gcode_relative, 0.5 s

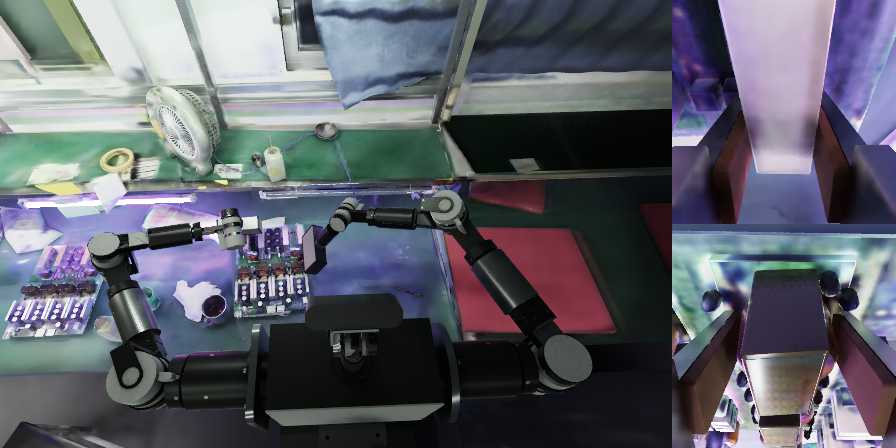R 439 152 46, -4 49 -87, -100 -8 0, 37. L 583 353 48, 34 5 -94, -8 100 3, 19. Camera -179 34 1245, 55 -1 -83, -4 -100 -1

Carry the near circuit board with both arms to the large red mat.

T1 G91 G1 X1.3 Y-11.4 Z33.0 A0.0 B0.0 C0.0 S0.0
T2 G91 G1 X0.1 Y-11.4 Z32.9 A0.0 B0.0 C0.0 S0.0
